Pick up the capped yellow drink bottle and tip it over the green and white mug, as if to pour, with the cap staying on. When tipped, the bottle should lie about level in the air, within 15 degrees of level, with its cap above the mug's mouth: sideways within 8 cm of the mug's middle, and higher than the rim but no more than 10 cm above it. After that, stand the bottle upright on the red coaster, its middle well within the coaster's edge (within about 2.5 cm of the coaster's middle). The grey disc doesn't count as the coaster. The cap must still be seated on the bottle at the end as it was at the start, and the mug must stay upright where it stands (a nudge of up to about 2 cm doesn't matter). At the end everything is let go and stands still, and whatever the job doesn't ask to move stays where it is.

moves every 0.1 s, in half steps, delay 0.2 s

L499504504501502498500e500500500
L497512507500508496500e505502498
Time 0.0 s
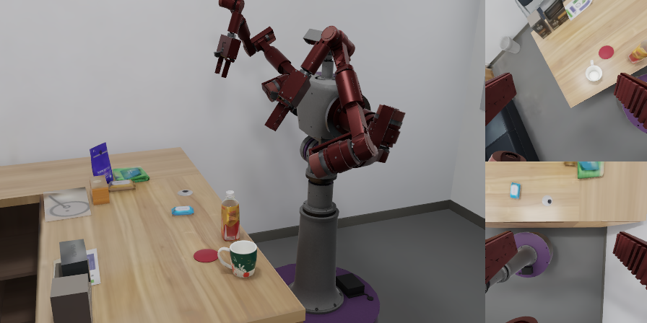C520 R473604814472595490467500594092e510584894 L519603601447582480518534592092e570604553

L491524518500516494500e508506495
L487538529502522490500e511510493
L483552539504528484500e514512492
L481562546504534482500e518514492
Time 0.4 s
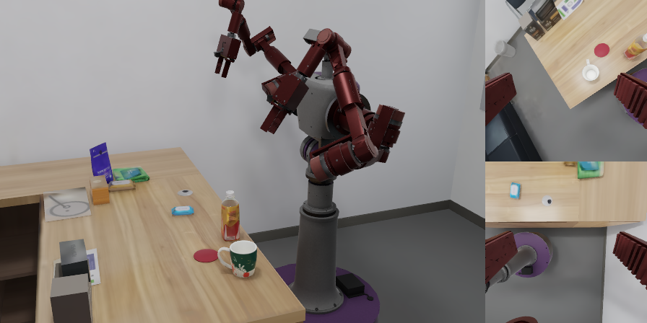C520 R473604814472595490467500594092e510583894 L516608605449585486530532590092e571605552

L480572552507538481500e521518491
L484580560511540481500e523520489
L486584567517542483500e525524490
L489586570520542486500e528526489
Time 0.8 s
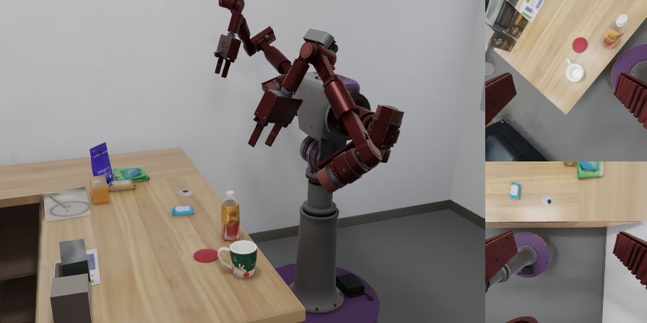C520 R473604814472595490467500594092e510583894 L511625618460592505560521577092e574609550

L492588572524542488500e529524490
L496586573528540489500e529524490
L497580571533536493500e531526490
L495576566535530498500e533526491
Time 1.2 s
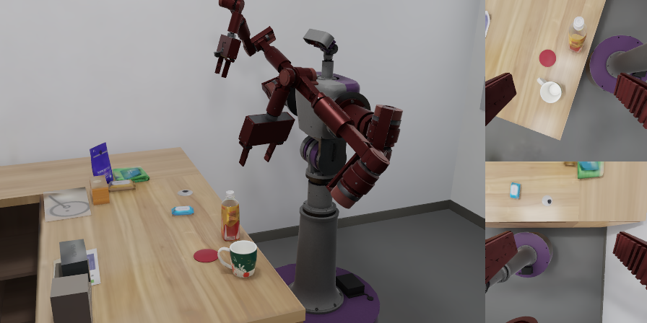C520 R473604814472595490467500594092e510583894 L508644634475591533583503555092e580615548

L492572561536524501500e533524491
L491564554537518505500e533522493
L487560542535512509500e533522493
L484558532531504509500e532522495
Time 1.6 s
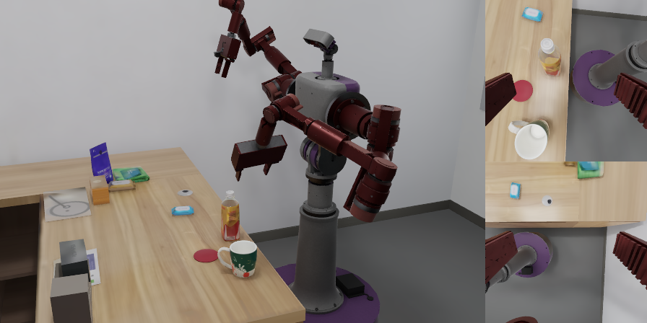C520 R473604814472595490467500594092e510583894 L505660649483578560593493535092e586620547

L480556520528498510500e529520496
L479554511526496512500e529516496
L478554501520490510500e527514497
L479550492515488510500e525514496
